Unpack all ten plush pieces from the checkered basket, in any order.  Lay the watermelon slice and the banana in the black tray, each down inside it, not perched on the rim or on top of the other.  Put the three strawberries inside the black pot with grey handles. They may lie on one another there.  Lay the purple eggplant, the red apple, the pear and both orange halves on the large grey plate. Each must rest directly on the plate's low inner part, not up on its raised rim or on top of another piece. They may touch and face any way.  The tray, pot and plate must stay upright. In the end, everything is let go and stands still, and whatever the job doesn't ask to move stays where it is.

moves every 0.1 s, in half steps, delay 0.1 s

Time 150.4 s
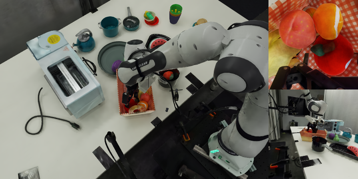C563 R496753352494591459450462422086e574613329

R483528484496500506500
R484528486496500506500
R486528485494500505500
R486522487494500505500
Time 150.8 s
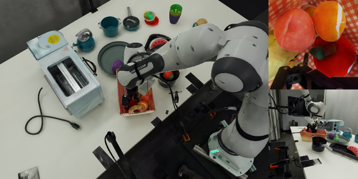C563 R496756351494591459450462422086e573614329

R486518489494500505500
R485514492496500505500
R486510494496500506500
R486508494496500506500
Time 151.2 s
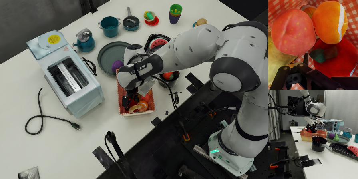C563 R496756350494591459450462422086e572615330

R486508494496500505500
R488508495
R492508497
R492504502
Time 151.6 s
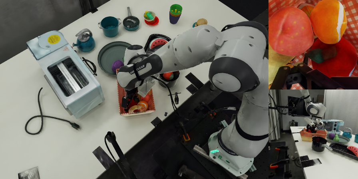C563 R495757349493590457451460423086e571615330

R493502504
R493498504
R495498503
hold
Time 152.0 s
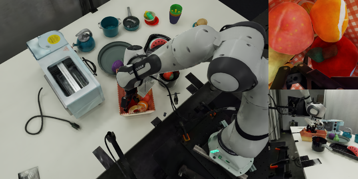C563 R494758350492590457451459423086e571616330

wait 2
R504500498
R504498498
R504498498
R504498498
R504498498
R504498498
R504498498500500500460
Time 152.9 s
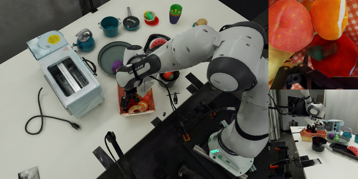C563 R493758350492590457451459423086e571616330

R504498498500500500460
R504498498500500500460
R504498498500500500460
R504498498500500500460
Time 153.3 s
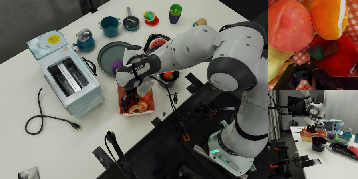C563 R494758350492590457451459423067e571616330

R504498498500500500460
R504498498500500500460
R504498498
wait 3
R497472533503500501490
R492444567507500501490
R491414597515500499490
